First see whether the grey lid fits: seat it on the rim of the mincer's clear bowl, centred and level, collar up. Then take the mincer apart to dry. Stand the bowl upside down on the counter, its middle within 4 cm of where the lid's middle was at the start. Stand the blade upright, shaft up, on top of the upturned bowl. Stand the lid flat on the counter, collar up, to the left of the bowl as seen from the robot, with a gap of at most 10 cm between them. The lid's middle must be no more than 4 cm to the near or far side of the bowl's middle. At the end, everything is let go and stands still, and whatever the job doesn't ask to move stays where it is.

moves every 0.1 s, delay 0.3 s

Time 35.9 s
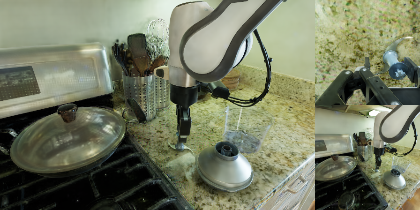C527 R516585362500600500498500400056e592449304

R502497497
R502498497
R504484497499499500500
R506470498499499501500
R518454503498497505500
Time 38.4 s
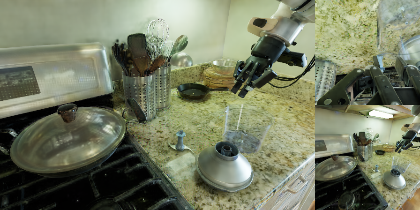C527 R560558378450584482529497404032e622435296

R504499514500497508500
R502500514500498508500
R500501514501498507500
R497501513501499506500
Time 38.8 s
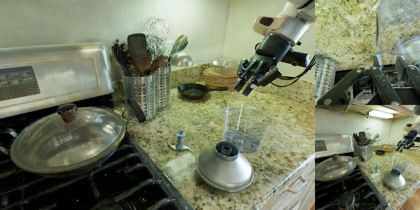C527 R563557379447582480531497405032e623435297

R496501512501499505500
R495501511500500505500
R495501511500500505500
R497502510500500504500
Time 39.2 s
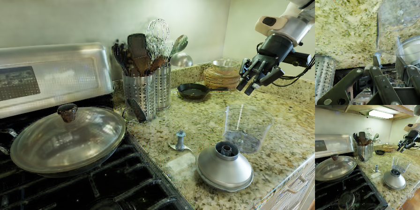C527 R564556379445581480532498405032e623435298

R499502508
R500501504
hold
hold
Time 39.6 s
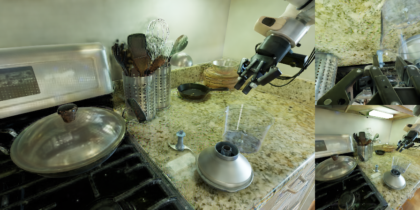C527 R563556382443579480532499405032e623436299

R499498498
R500498498
R500499498
R500499498
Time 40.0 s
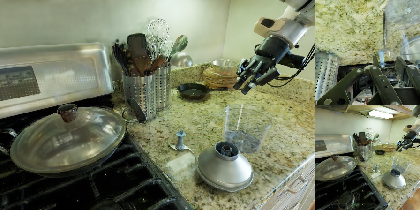C527 R563557383442579479533499405032e623436301

R500499498
R500499498
R500499498
R500499498
R500499498
R500499498
R500499498
R500499498
R500500498
R500500498
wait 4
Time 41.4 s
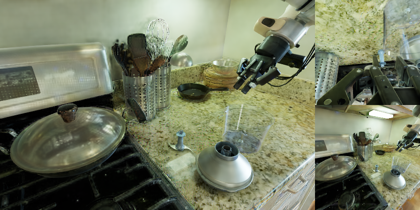C527 R563556382442579479533500406032e623436300

hold
R499503500498500504500
R497506499496500508500
R495511498492500515500
R496516500490500519500
R498522503489500521500
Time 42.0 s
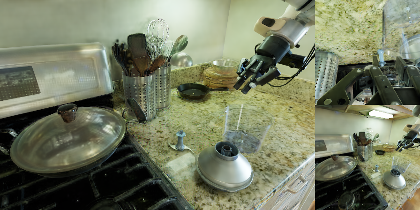C527 R562556382441578479532499405032e623436301

R497525507490500521500
R495526510493499516494
R494525511496499512494
R493521511498499508495
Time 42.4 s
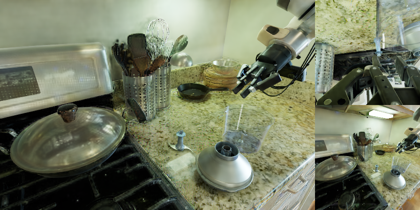C527 R560559378429565472531494405032e624439306

R493516510499499506500
R494513509500499505500
R494511509501499504500
R495512508501499503500
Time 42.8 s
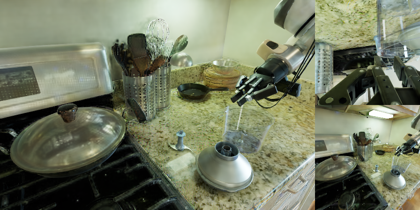C527 R559565378423556469531491405026e624443314

R495513508501499503500
R496513508501499503500
R497511509
R498510509
